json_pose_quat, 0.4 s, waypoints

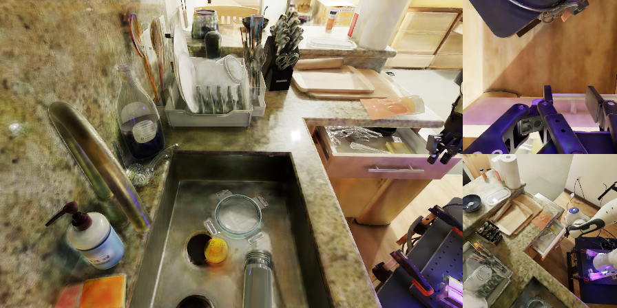R 283 -249 -6, -12 9 -99, 58 81 1, 40. Camera 267 618 494, 58 -44 -68, -59 -81 2
{"arm": {"position": [0.283, -0.249, -0.006], "rotation": [0.072, -0.304, -0.949, -0.026], "gripper": 0.040}}

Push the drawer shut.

{"arm": {"position": [0.294, -0.218, -0.075], "rotation": [0.063, -0.313, -0.947, -0.022]}}
